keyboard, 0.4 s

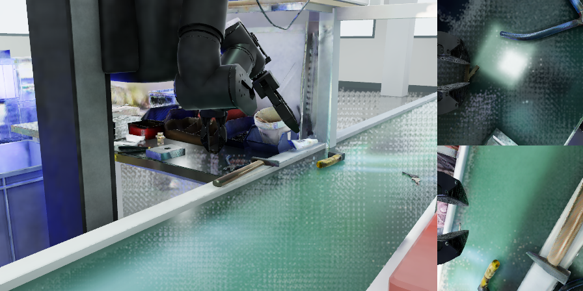R 203 214 1084, 59 81 -5, 13 -3 99, 38. L -15 352 1395, 0 100 0, -99 0 16, 29. Camera 364, 0 24 97, 100 0 0

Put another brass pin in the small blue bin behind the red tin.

L> d1 r7 s1 x29
